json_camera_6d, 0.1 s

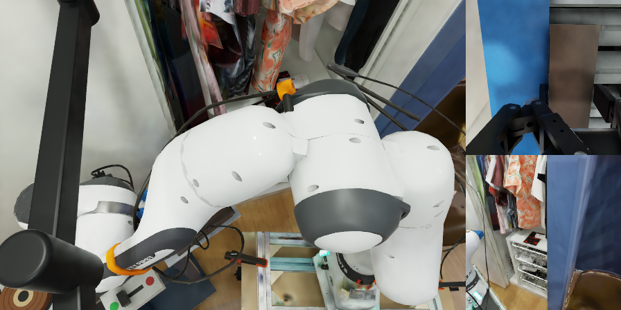R -307 228 787, 0 46 89, 59 72 -37, 52. Camera 968, 0 -45 -89
{"arm": {"position": [-0.307, 0.228, 0.787], "rotation": [0.807, -0.526, 0.270, 0.591, 0.718, -0.367], "gripper": 0.052}}

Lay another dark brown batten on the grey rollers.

{"arm": {"position": [-0.306, 0.228, 0.786], "rotation": [0.806, -0.527, 0.270, 0.592, 0.718, -0.366], "gripper": 0.068}}
